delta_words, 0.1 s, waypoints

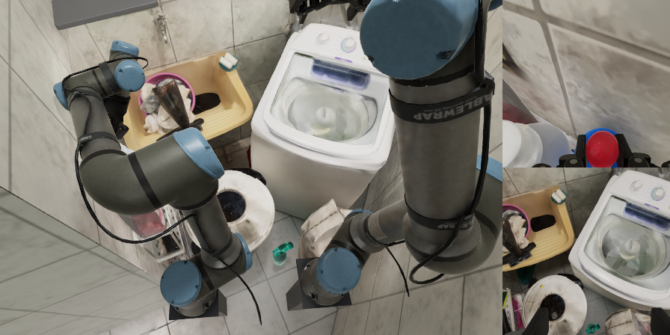R 135 341 516, -5 87 49, 100 0 9, 88. L -489 795 547, -40 73 -56, -81 0 58, 28. Camera 1874, -1 87 49, 100 1 0

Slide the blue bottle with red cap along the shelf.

L left 1 down 1 tipaway 0 close 28
